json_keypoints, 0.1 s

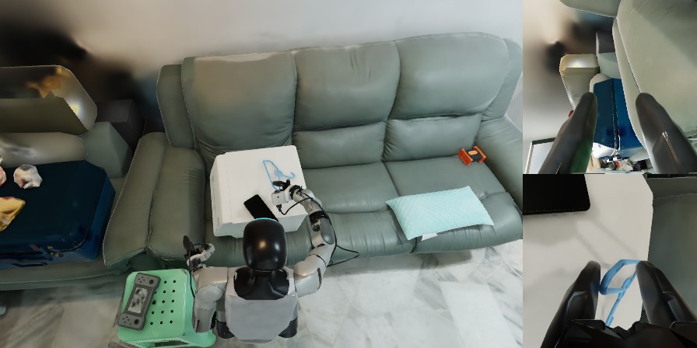R 420 -67 810, 55 63 -55, 61 15 78, 32. L 215 307 743, 88 45 -18, -17 -7 -98, 36. Camera -156 -20 1904, 51 1 -86, -2 -100 -2
{"right": {"points": [354.3, -143.1, 875.3, 404.0, -70.9, 789.3, 435.8, -63.0, 830.3]}, "left": {"points": [109.5, 253.4, 764.8, 209.9, 304.9, 715.4, 219.4, 308.8, 770.1]}}

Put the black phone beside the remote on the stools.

{"right": {"points": [349.0, -142.1, 857.5, 399.8, -70.0, 771.8, 431.6, -61.6, 814.7]}, "left": {"points": [110.8, 239.1, 762.4, 221.5, 269.7, 718.3, 229.1, 271.3, 772.4]}}
